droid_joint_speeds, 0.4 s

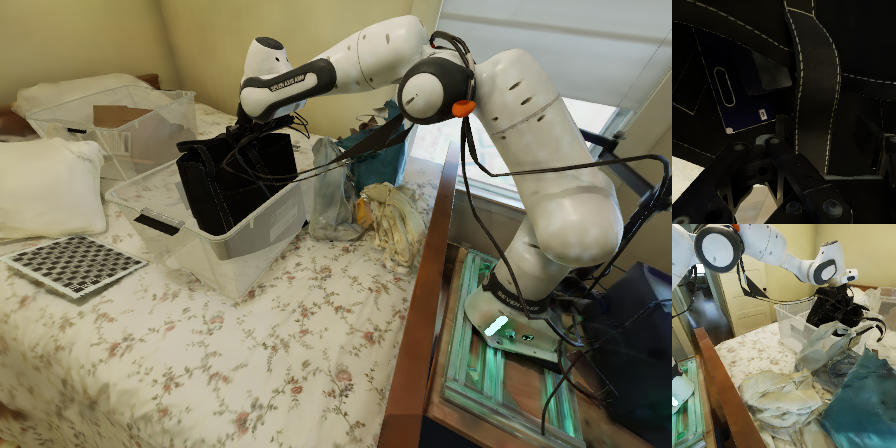R joints -8 49 1 -67 0 142 1, 869 -105 278, 46 -5 -89, 13 99 1, 53. Camera 217 557 669, 31 -72 -62, -89 -44 6

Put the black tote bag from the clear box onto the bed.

[0.00, 0.07, 0.00, 0.07, 0.00, 0.00, 0.00, 0.40]
